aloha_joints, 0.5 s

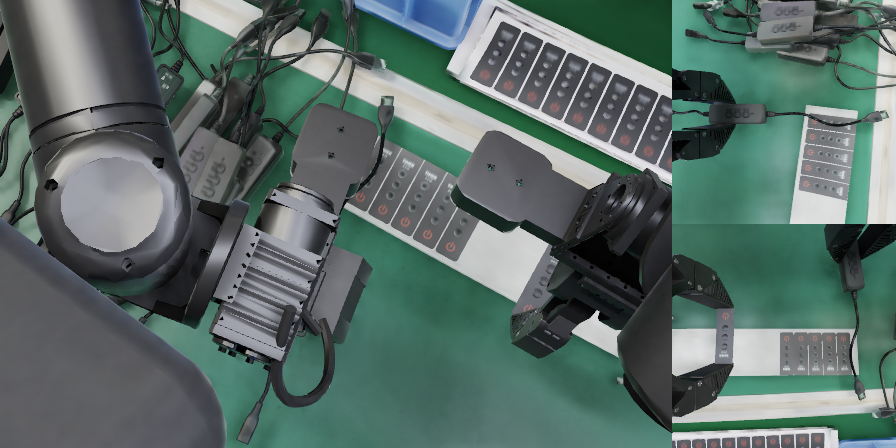R joints -101 -57 112 -136 -46 66 37, 340 -181 61, 0 7 -100, 100 9 0, 71. L joints -86 16 -113 -142 164 -53 81, 204 -21 52, -1 5 -100, 23 -97 -5, 25. Camera 138 -98 750, 20 13 -97, 57 -82 1
[-1.507, 0.283, -1.976, -2.470, 2.860, -0.929, 1.408, 0.24, -1.755, -0.999, 1.949, -2.371, -0.798, 1.144, 0.642, 0.66]

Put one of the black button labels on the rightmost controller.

[-1.411, 0.007, -1.863, -2.087, 2.831, -0.510, 1.411, 0.14, -1.915, -1.756, 2.238, -2.533, -0.179, 0.687, 1.123, 0.57]
